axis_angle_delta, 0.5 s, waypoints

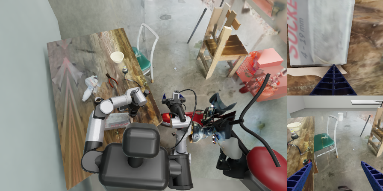R 534 -221 191, 96 14 -25, 15 -99 0, 103. L 418 93 17, -8 32 -94, 97 26 0, 0. Camera -119 -34 1185, 53 2 -85, 6 -100 2

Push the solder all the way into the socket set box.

left position: -0.2 0.8 0.0; rotation: 0.25 0.48 0.84 1.1
